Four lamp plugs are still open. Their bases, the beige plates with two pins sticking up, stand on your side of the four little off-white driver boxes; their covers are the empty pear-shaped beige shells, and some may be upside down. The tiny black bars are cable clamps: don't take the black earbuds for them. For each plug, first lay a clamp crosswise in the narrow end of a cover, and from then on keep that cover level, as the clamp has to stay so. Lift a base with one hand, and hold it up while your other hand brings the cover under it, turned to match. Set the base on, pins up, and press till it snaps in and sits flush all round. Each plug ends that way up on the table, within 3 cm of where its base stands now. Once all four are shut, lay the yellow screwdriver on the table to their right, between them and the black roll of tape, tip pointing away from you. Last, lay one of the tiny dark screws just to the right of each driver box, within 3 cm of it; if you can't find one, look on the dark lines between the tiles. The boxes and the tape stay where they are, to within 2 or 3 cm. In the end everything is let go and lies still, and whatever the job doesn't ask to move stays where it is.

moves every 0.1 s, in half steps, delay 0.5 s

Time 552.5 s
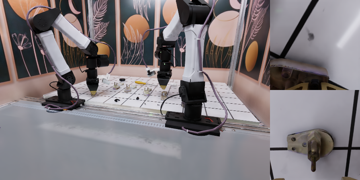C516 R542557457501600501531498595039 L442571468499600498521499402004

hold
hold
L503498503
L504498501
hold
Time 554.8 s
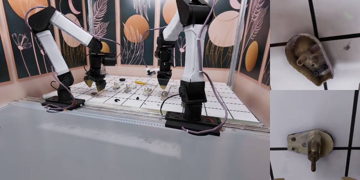C516 R542557457501600501531498595039 L442564469482594529585529457060

L486496508542452457500
L484508507529468478500
L484520504517480495500
L484518507511490503500
L484512507510496504500
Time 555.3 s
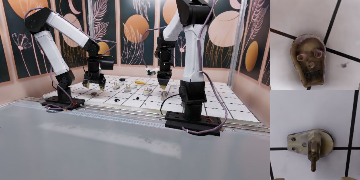C516 R542557457501600501531498595039 L443562468487587548599515500060

L484504507510500504500
L482504507508502506500
L482504507508502509500
L480502508508504509500
L484502507507504507500
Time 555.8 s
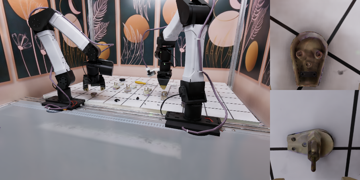C516 R542557457501600501531498595039 L443564467488582556598500522060

L489500505506502506500
L494498503
L496498501
L496500501
L494500500
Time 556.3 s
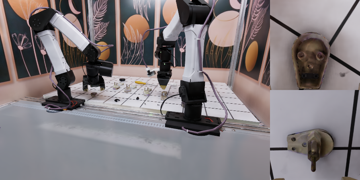C516 R542557457501600501531498595039 L443565467487581558597499523060

L496500499
L496500499
L494500500
L496500499
hold
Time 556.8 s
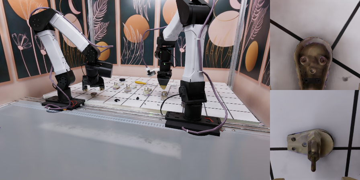C516 R542557457501600501531498595039 L442565468487579560598499522060

hold
hold
hold
hold
hold
R498518510504502501500 L518504516500508492500
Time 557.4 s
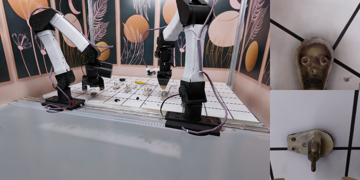C516 R542557457501600501531498595039 L441565468486579560598500522060

R497538520510506502500 L536508534503516483500
R498552516507506502500 L529512547503516483500
R500558511504506501500 L523512556504514485500
R500556508501506501500 L521512547504510490500
R501554507500506500500 L521512538503508492500
R500542503 L524518524504506493500
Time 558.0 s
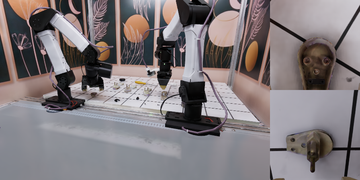C516 R542558457501600502531498595039 L441565468486579560598501521060

R500532497497504500500 L520526517504504493500
R500518497 L513524510503504497500
R500510500 L508516509503502497500
R501510499 L515504510504502493500
R500510497 L517500509504500493500
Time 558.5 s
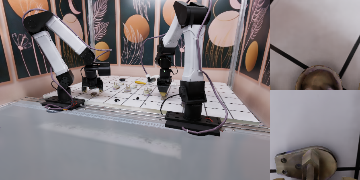C516 R542568457501600502533498594039 L439569476489580559598500519060

R500510497 L517500509503500492500
R500510497 L517500509503500492500
R500508497 L517500509503500492500
R499506499 L518500507503502492500
L515500507502502493500
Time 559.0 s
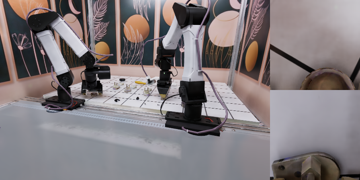C516 R542569457501600502534498594039 L437573476486580559598504518060

L510500504
L506500503
hold
hold
hold
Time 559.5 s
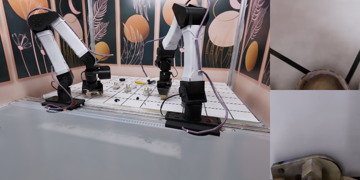C516 R542570457501600501535498594039 L438573476488579560598502518060

hold
hold
R500500500500500500460 L500498500500498500460
R500500500500500500460 L500498500500498500460
R500500500500500500483 L500498500500498500460
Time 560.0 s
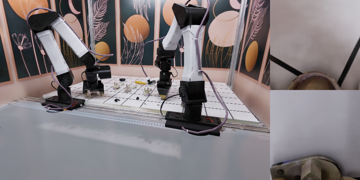C516 R542570457501600501535498594039 L440573477490579560599500517060

R500500500500500500488 L500498500500498500465
R500500500500500500488 L500498500500498500465
R500500500500500500488 L500498500500500500465
hold
hold
R500456486499502499490
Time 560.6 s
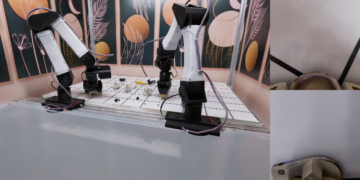C516 R542570457501600501535498594013 L440573477490579560599500517036

R502414473499504499490
R506382469500516500490
R507362476506528500490
R507358473507542502490
R509358463504554501490
R509358463504562504490
R509356466506568506490
R510360465507568507490
R510362462507568507490
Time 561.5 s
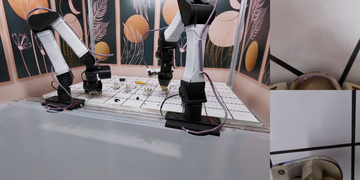C516 R542559456500600504541496591013 L439573477489579560599501517036

R510376468503564509490 L500478500500500497490
R507388476498558507490 L499454499501500496490
R506404483500546506490 L503450500
R506418489499536504490 L501460499501500499490
R504436493503524503490 L530474491498512507490
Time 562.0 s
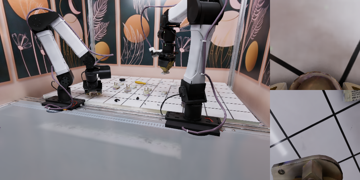C516 R542534455499599512570492571013 L439573477489579560599501517036

R503444497506516503490 L563474481498522510490
R504470501504508501490 L633472471499542499490
R503488509 L682476463499558484490
R504498504 L693482458500568480490
R504494504 L697486453499576479490
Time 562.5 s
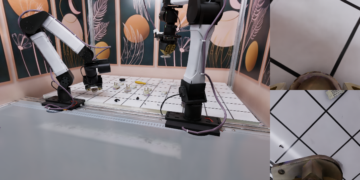C516 R542512455497598519590494544013 L441566477493579561598496517036

R504490501 L690488449502582484490
R504488501 L687486446503588486490
R506488500 L680486453504588487490
R504488501 L675484459504586490490
R504490501 L670486457506588492490
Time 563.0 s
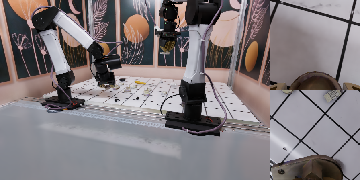C516 R542509457497598519592495540013 L465561473511579561599495489036

R503490500 L669488450504588493490
R503490500 L669494450506586492490
R501492499 L672496450504582490490
R501494499 L665514454503574489490
R501498496 L655528458502566490490
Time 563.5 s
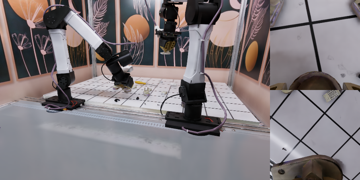C516 R542509457497598519592495539013 L494561467537578550583495445036

R501498496 L640538470502552493490
R501498496 L632540478499538496490
R501498496 L613524479500522494490
R501498496 L594514476501510496490
R501498496 L570506477500508494490
